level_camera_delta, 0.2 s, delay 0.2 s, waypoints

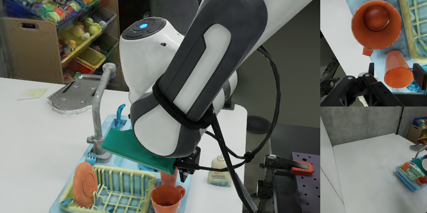R 21 496 566, 14 97 20, -86 2 51, 61. Camera 640, 0 51 86, 100 0 0

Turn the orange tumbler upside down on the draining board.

R497504503499498502501
